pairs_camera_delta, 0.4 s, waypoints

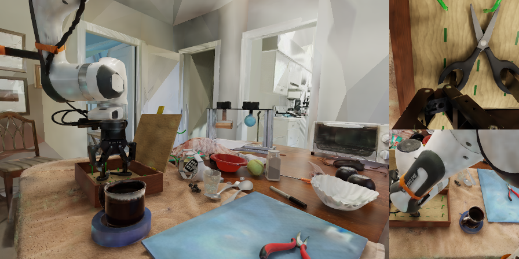R -250 140 626, -2 100 7, 74 -3 67, 61. Camera 233, 3 -100 -9

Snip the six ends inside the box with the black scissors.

position x=+0 y=+2 z=+0 rotation rx=-0.4 ry=-0.6 rz=+0.1 grip=-40
